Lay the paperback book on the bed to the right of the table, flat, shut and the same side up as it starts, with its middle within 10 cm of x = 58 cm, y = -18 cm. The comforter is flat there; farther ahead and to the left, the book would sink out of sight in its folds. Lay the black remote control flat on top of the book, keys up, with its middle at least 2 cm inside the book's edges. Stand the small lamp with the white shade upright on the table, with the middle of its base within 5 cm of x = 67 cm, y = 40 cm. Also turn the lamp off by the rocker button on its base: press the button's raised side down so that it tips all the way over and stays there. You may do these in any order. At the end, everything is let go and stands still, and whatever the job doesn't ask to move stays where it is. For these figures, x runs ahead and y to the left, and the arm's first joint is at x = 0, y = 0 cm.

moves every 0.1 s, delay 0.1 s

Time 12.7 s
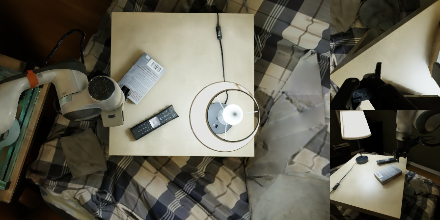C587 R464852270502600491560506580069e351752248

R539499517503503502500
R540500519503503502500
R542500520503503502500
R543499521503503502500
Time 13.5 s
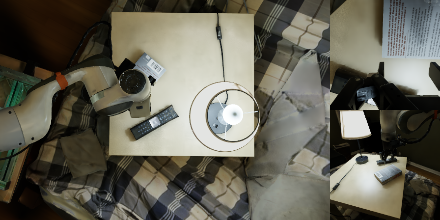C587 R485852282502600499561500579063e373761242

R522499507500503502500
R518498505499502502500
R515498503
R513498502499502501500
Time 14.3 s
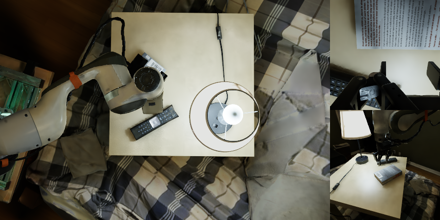C587 R494853286501600502562498578060e382767242

R505498498
R503498497
R502497497498502501500
R501497496498502501500
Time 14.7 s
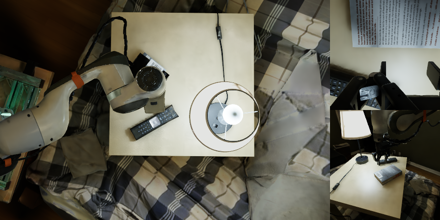C587 R495853287501600502563498578060e383769243

R501498497
R501499498
hold
hold
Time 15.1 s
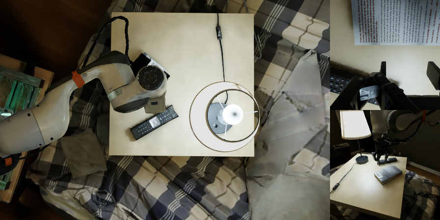C587 R495852286500600500564500577060e384769243

hold
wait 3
R500506503
R501513506
R501528507
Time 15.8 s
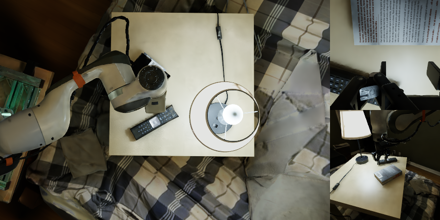C587 R495853286500600500564500577060e384769243

R502540506
R498538509
R493531511
R484517517501498498500
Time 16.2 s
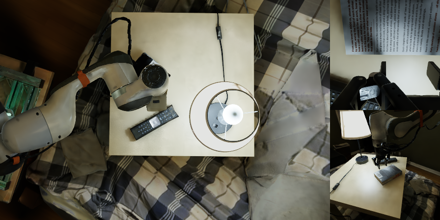C587 R495862288498600500564502577060e387772244

R477506520500497497500
R471500524500496497500
R465498526500496497500
R461497526500496497500
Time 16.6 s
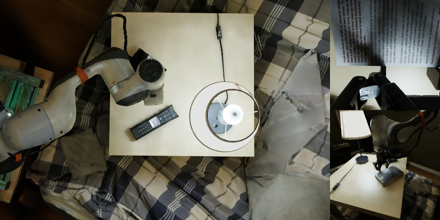C587 R491866294497600500562502579060e386771245

R459497525501496497500
R458497524501496498500
R458498524501496498500
R460498522502497498500
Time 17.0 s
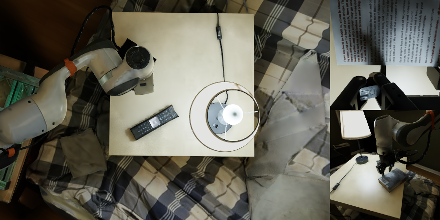C587 R482865302498600499558502582060e382767247

R462499522502498498500
R468499516
R474499511
R487495502503500498500
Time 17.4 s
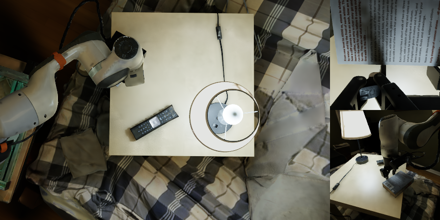C587 R474865308498600498555502584060e377764248

R497490495503501498500
R501480494509501494500
R502470495514501490500
R496464494519500486500
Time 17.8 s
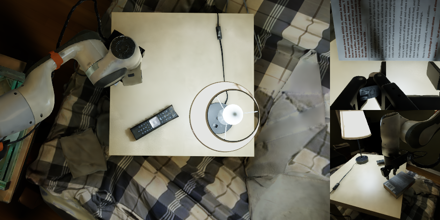C587 R475862308500600502556498583060e374762248

R487462492521500483500
R473470487521501482500
R463479482520502480500
R454490475518503479507
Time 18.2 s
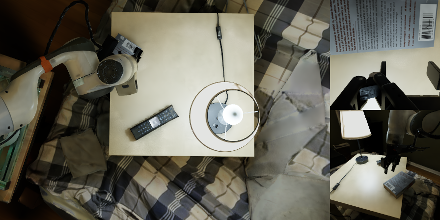C587 R475850311512595528554470579060e361756248

R450498468516504479507
R448502462515505478508
R449503458515506478500
R450502459515507478506
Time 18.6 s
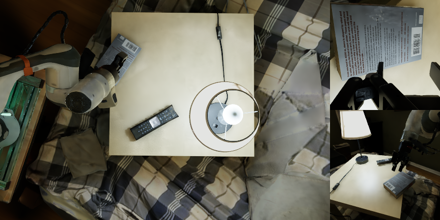C587 R464847311526582551548443567068e340751254

R450501461515507478500
R451502463516507479507
R451503465516506480500
R453507468518505481505
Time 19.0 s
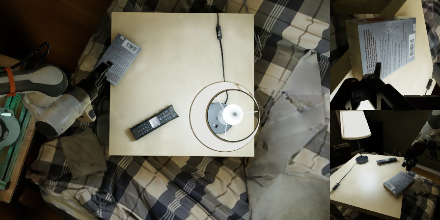C587 R452846305543563565537422551075e323751255

R456510471519505482500
R463518474519505482500
R469525476519505482500
R478532480518505483500
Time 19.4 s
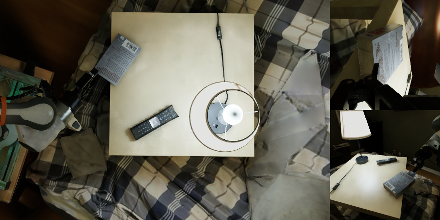C587 R442847301553538576523408530079e314752254

R486536481515505486500
R494537481513506489500
R499534483509506493500
R501531484507506494500
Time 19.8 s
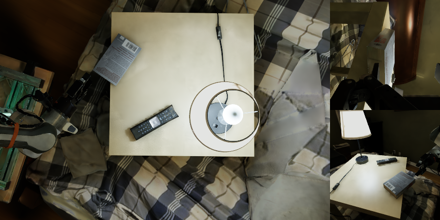C587 R437852300557516581509401513079e323750251

R501528486505505495500
R501525487504505496500
R501524487504505497500
R501523488504505497500
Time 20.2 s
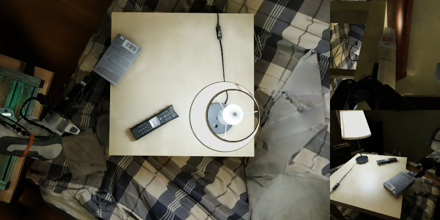C587 R437857299558506581504400505079e336750247

R501523488504505497500
R501522488503505497500
R501520489502504499500
R500516489500504500500
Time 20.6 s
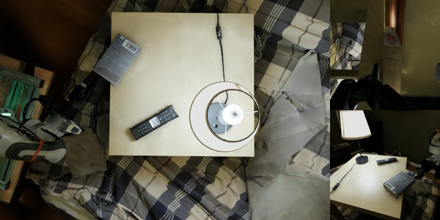C587 R437859299559500581500400500079e346751245

R499513490499503500500
R498510490498503500500
R497509490498503500500
R496508492499503501500
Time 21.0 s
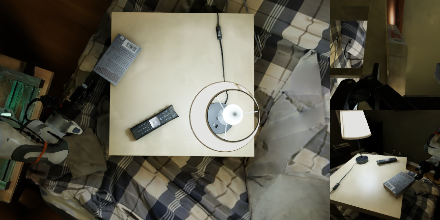C587 R439861298560499580499400499079e350752243

R495507495
R495505498
R496502500
R498500501
